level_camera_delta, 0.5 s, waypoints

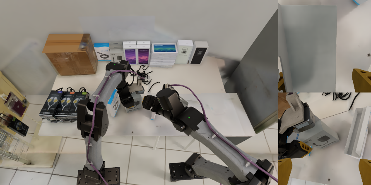R 65 656 363, -35 66 67, 87 50 -3, 79. L -61 759 435, 23 97 -10, 28 -16 -95, 63. Camera 895, -1 84 54, 100 1 0

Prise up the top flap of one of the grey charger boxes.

R500500500500500500501 L506499517509500497465
